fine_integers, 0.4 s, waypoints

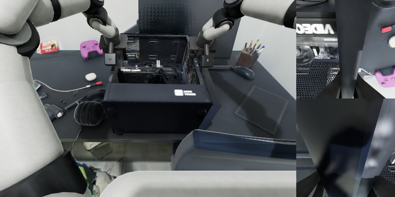R 639 -147 198, 36 1 -93, 0 100 1, 52. L 639 195 205, 35 1 -94, 0 100 1, 13. Base. Camera 65 62 533, 70 0 -72, 0 -100 0
63900,-14701,19797,100,27699,192,5216,63865,19526,20536,11,27814,125,1263,0,0,0

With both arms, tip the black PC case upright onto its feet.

63411,-15029,21631,127,27703,114,1062,63450,19283,22342,-19,27799,-2,0,-18,3,2
